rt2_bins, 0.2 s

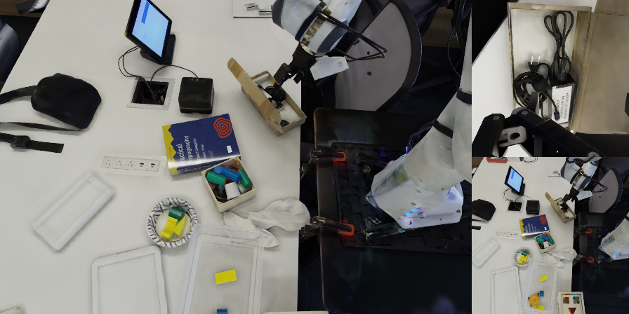R 288 -370 170, 30 4 -95, 76 60 26, 88. Camera 416 327 933, 2 -48 -88, -100 -7 2

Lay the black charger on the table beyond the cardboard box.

0 129 128 124 128 128 128 0
